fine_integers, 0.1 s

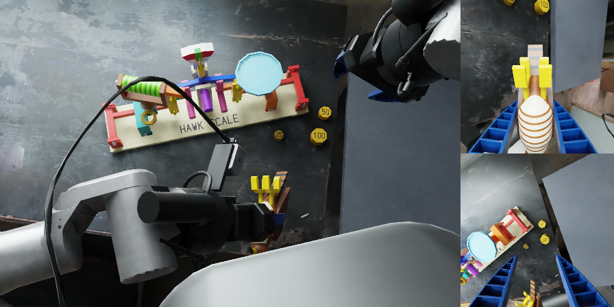R 385 -254 194, 23 11 -97, -64 -73 -23, 57. L 228 -79 102, 0 -63 -78, -28 -75 60, 46. Camera 126 7 869, 28 -7 -96, -23 -97 0
38467,-25404,19400,-27526,10464,-2662,5725,22776,-7873,10162,24410,-3508,1285,4596

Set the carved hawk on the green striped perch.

38441,-25410,19393,-27523,10486,-2678,5815,23972,-9330,14326,22031,489,-240,0
